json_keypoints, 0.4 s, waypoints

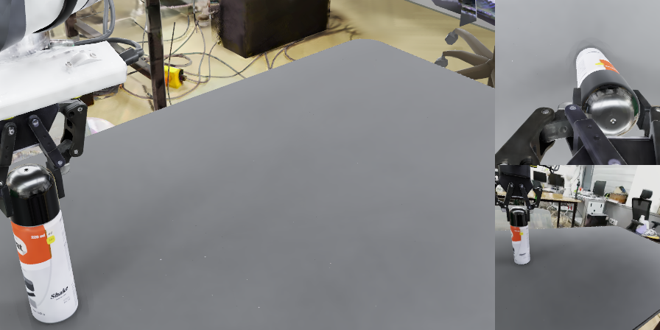R 541 274 161, -2 -1 -100, -5 100 0, 52. Camera -115 446 610, 70 -47 -54, -56 -83 0
{"arm": {"points": [543.3, 274.3, 280.5, 542.9, 237.8, 160.7, 539.6, 309.5, 160.4]}}

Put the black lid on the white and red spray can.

{"arm": {"points": [541.0, 270.4, 257.6, 540.2, 254.9, 137.6, 538.7, 286.5, 137.7]}}
